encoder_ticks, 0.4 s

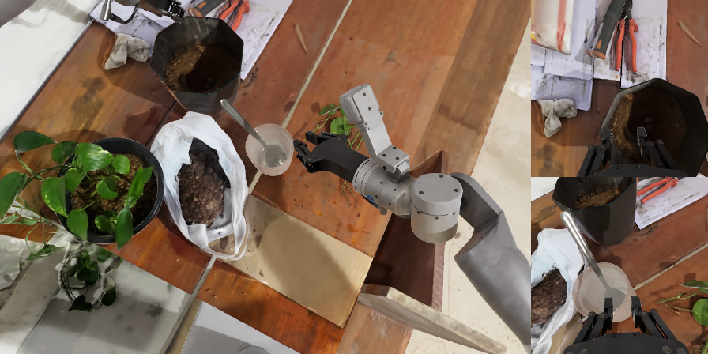R joints 62 36 -79 -94 76 30 3, 484 74 155, 35 77 -54, 84 -51 -18, 22. L joints -114 48 124 -67 -131 54 22, 599 377 221, 44 0 -90, 1 -100 0, 32. Camera 217 48 769, 28 10 -95, 36 -93 0
2749,2455,1150,984,2911,2384,2079,22,754,2593,3460,1288,553,2660,2295,32

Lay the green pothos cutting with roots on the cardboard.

2694,2500,1208,947,3074,2426,1928,22,754,2593,3460,1288,553,2660,2295,32
